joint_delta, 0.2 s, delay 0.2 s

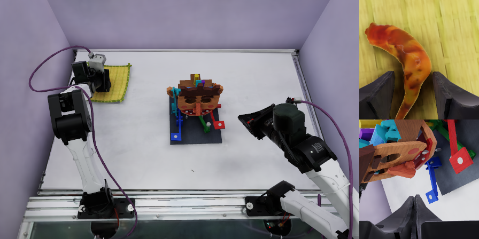R joints 29 43 51 -37 10 75, 237 -168 252, 83 26 -50, -34 -48 -81, 0. L joints 13 126 82 5 23 15, 553 376 25, 78 -21 -59, -24 -97 4, 40. Camera -164 54 954, 49 -2 -87, -2 -100 1

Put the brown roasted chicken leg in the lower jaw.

L501503507489502500460
